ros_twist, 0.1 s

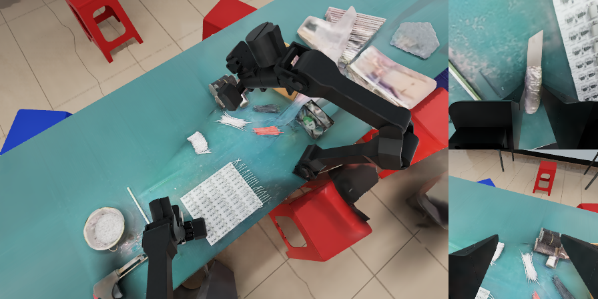R 351 -317 294, 77 -2 -64, -1 -100 2, 86. L 255 120 12, 1 -1 -100, -70 -71 1, 17. Camera 150 3 785, 18 -27 -95, -84 -55 -1

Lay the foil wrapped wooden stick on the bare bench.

right_twist: {linear: {x: 0.000, y: 0.000, z: 0.000}, angular: {x: 0.00, y: 0.00, z: 0.00}}
right_gripper: {position: 0.086}
left_twist: {linear: {x: 0.002, y: 0.014, z: 0.007}, angular: {x: 0.01, y: 0.07, z: 0.02}}
left_gripper: {position: 0.000}
